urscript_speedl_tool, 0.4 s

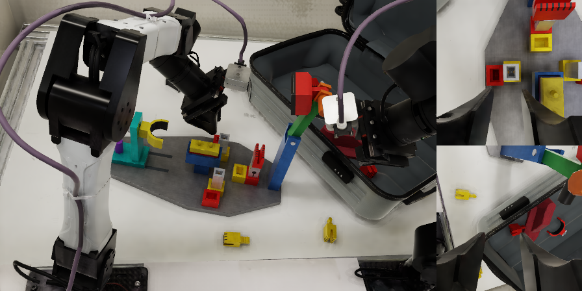R 296 458 406, -39 88 29, -10 -35 93, 41. L 71 593 565, 74 66 -10, -14 1 -99, 31. Camera 710, 10 76 64, 99 -13 0

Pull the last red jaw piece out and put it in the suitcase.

speedl(in_tool([0.154, 0.050, 0.155, 0.05, -0.64, -1.75]), a=5) # right
rq_move(143) # right
speedl(in_tool([0.000, 0.001, -0.001, 0.00, 0.00, 0.00]), a=5) # left
rq_move(162) # left
